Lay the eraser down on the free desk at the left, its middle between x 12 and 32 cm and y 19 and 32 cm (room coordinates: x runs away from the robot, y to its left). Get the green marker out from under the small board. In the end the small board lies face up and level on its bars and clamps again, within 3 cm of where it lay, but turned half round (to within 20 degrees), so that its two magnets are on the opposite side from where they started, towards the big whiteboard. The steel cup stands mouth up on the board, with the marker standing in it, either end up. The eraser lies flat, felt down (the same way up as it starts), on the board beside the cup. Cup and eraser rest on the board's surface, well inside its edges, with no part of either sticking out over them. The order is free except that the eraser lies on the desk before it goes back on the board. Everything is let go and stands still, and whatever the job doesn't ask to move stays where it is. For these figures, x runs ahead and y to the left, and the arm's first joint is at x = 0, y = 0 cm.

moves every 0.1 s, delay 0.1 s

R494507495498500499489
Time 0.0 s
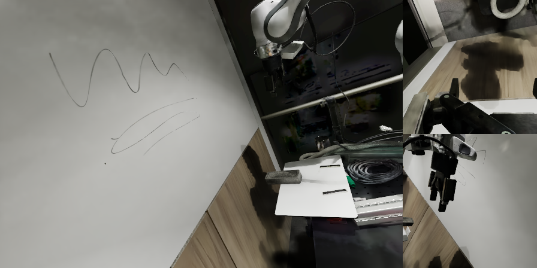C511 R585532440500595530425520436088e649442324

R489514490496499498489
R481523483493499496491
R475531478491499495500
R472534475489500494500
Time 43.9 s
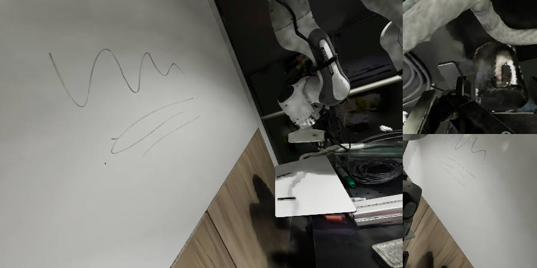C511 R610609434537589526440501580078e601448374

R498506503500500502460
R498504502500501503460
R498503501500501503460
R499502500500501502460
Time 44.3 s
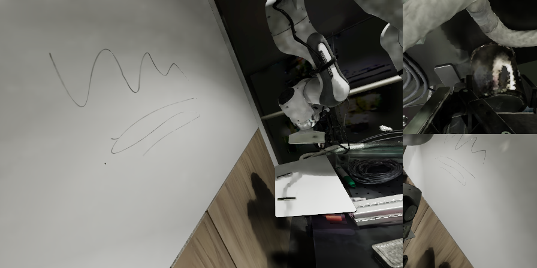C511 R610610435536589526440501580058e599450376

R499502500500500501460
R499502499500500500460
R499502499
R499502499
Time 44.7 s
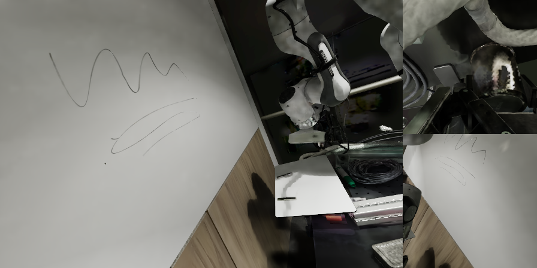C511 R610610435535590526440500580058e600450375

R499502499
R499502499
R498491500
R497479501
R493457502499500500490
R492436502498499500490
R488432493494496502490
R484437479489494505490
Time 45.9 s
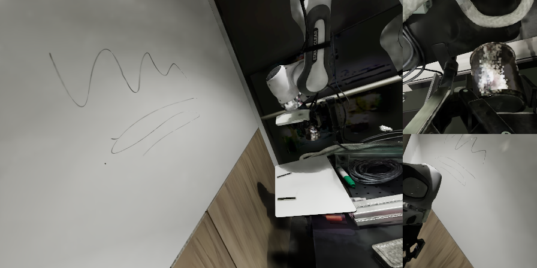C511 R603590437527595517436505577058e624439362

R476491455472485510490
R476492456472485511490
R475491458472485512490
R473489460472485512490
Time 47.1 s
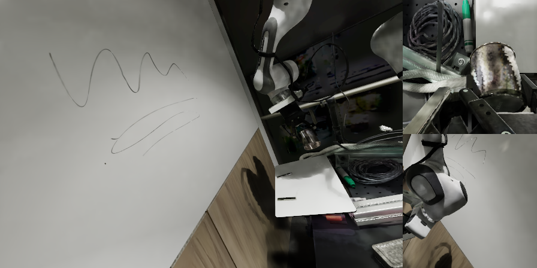C511 R584585412501588452411522539058e613442364

R470502480472485512490
R470502481471486513490
R469501481471486514490
R467499482471487515490
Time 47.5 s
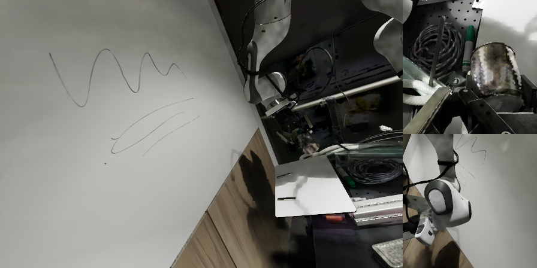C511 R579587408502574433405522521058e596450372

R466497482470487516490
R465495482470488516490
R467500483473490515490
R469504485477492514490
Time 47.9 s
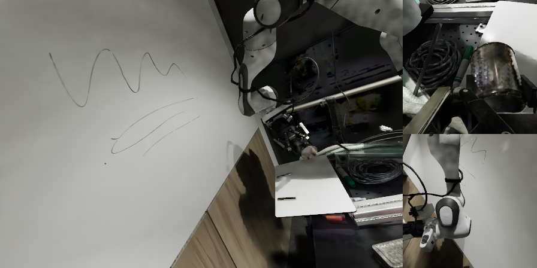C511 R573589404505556417401516505058e584462381

R474501487482495512490
R478500489487497509490
R481497490491499508490
R482495490493500508490
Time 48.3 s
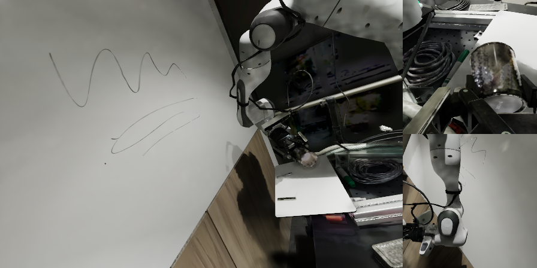C511 R570595402508546411401511497058e579472388

R482493490493501507490
R482492490493501507490
R482493490494501507490
R482496490494501507490
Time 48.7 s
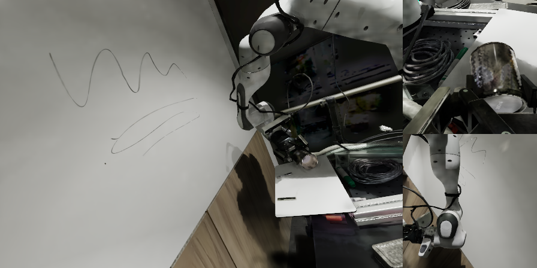C511 R569597402508544411401511496058e578475389

R482498489495501507490
R483498489495501507490
R483498490495501506490
R484497490496501506490
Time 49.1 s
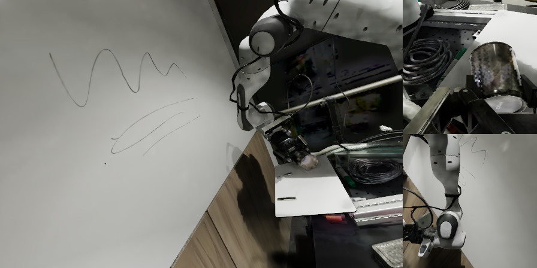C511 R569598402508543410401510496058e578475390

R484497490496501506490
R484497490496501506490
R484497490496501506490
R484497490496501506490
R484497490496501506490
R484497490496501506516
R484497490496501506516
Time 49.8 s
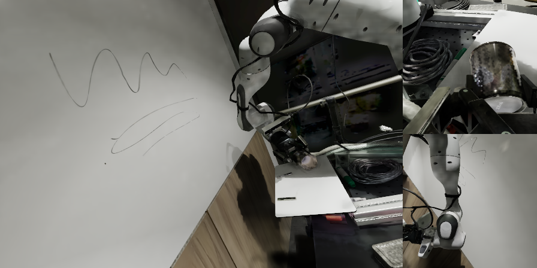C511 R569598402508543410401510496058e577476390

R484497490496501506516
R484496491496501506511
R488494493497501505500
R492492497498501504500
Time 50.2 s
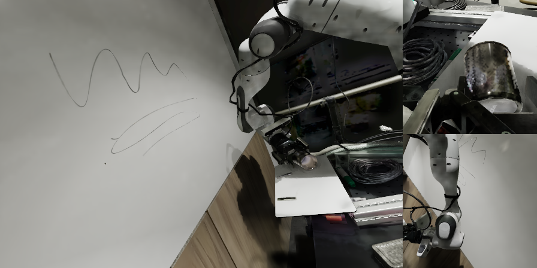C511 R566599400506542409400507496074e577477390

R496491499498501502500
R499491499
R500493499
R500495499
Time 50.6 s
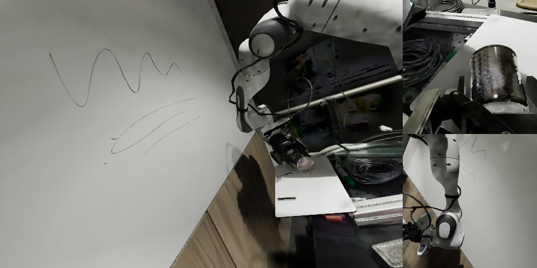C511 R565598400505541409400505497074e577477390

R500496499
R500497499
R500498499504500500510
R501499499507500500510
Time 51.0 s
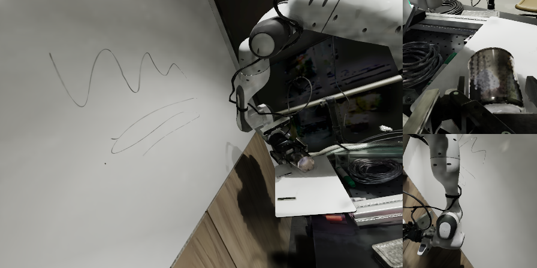C511 R565597400504540409400504497075e577476390

R501501498515500501509
R503503498522499500500
R504502495527499500500
R504500493529499500500
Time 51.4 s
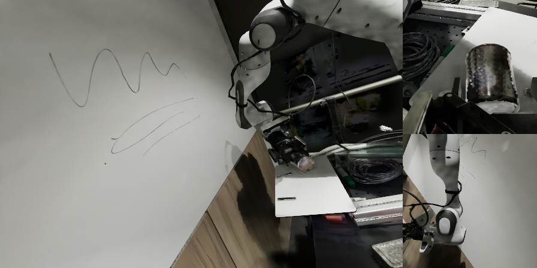C511 R564598402503553416400502497084e580469385

R505499492529500499500
R507498492529500499500
R509498493529501499500
R509498494529501500500
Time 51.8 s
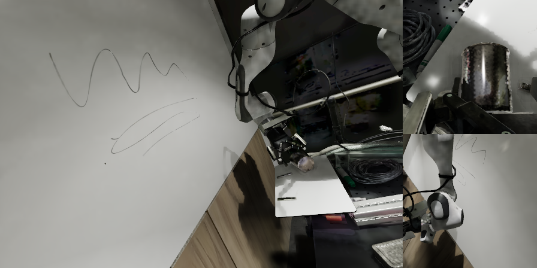C511 R563598402503572431400501497084e585458375

R509498495529501500500
R508497495529500500500
R507497495529500501500
R505496495528500502500
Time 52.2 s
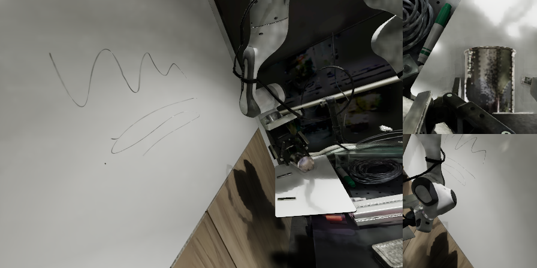C511 R564599402503589454400502497084e595448365

R504496495528501502500
R503496496528501503500
R502496496528501504500
R501496495527500504500
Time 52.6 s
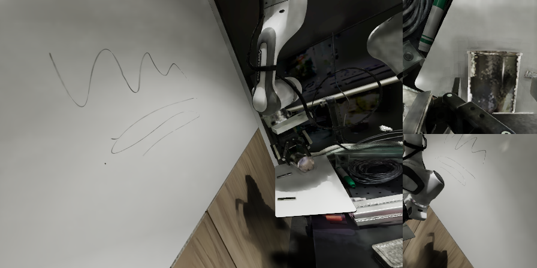C511 R565599403503598481400503498084e606442359

R500496494526500505500
R498496493526500506500
R496497493518501506500
R496498494512501506500
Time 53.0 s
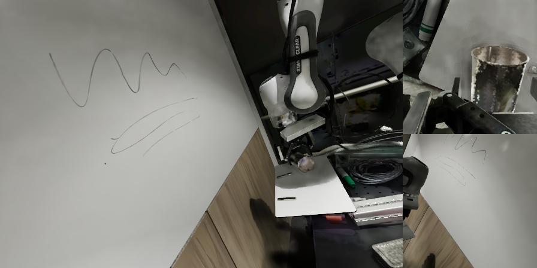C511 R565598403503600506400504497084e613440358

R498498495507501505500
R499499496503501504500
R498499498501501503500
R498499498500500503500
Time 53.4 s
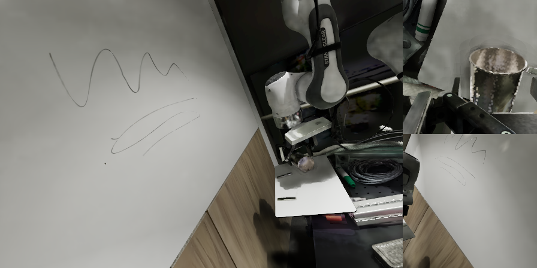C511 R565598402501599514400502498084e615440359

R499499499
R499500499
hold
R500500498
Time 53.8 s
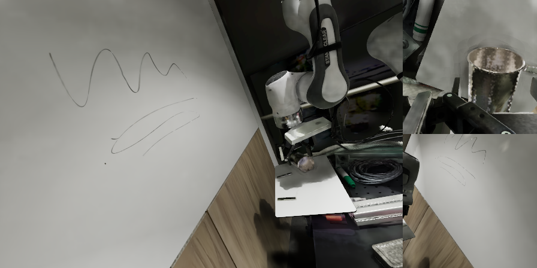C511 R565598402500599514400500498084e616440359

hold
hold
hold
hold
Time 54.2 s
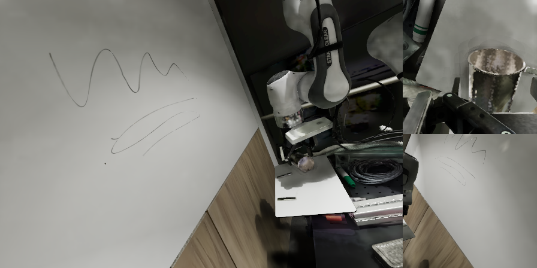C511 R565598402499599514400499498084e616440359

R500500500500500500460
R500500500500500500460
R500500500500500500460
R500500500500500500460
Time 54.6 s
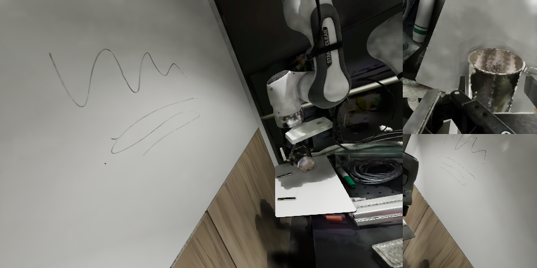C511 R565598402499599514400499498068e616440359

R500500499500500500460
R500500499500500500460
R500500499500500500460
R500500500500500500460
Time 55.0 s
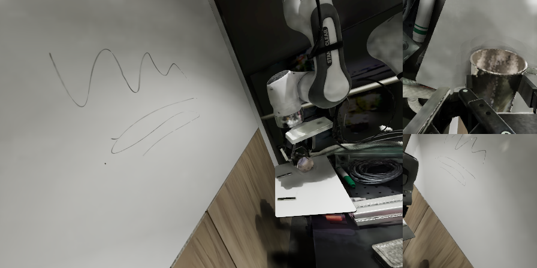C511 R565598402499599514400499497058e616440359

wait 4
R500497499497500499490
R500495498493500498490
R501489497486499496490
R501485494480498494490
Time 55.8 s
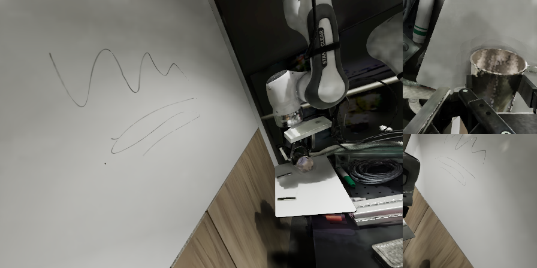C511 R565597402499599510400499500058e617439359

R499483493476497495490
R496482493473496496490
R495486495473496498490
R494489497473497499490
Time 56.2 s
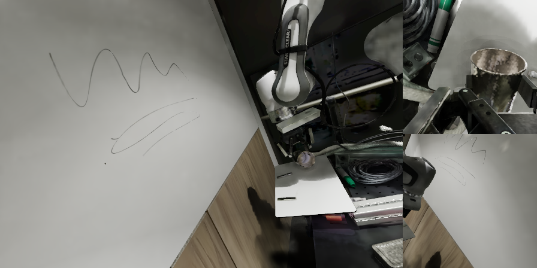C511 R567594400504599487400504501058e619439358

R494494500473497499490
R494498502474497498490
R495501505474497498490
R496502507474497498490
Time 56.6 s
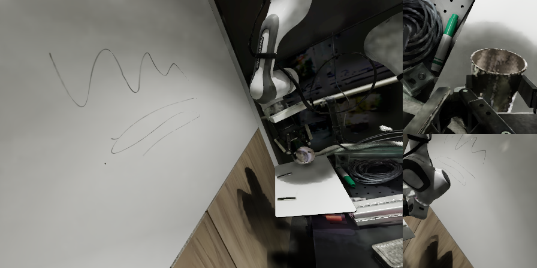C511 R567590397503592460400503500058e612441360

R496503507474497498490
R494504506473497498490
R492505504473498499490
R491506503472498499490
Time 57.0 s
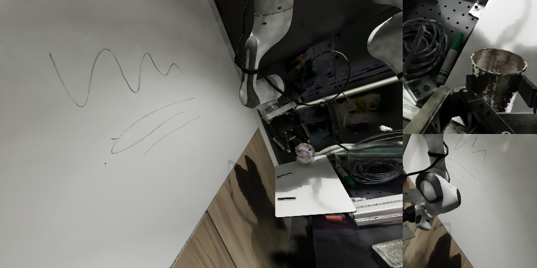C511 R569588398504578438400505500058e597447364

R490506502471498500490
R490506502471499500490
R489506501470499501490
R489506501470499501490
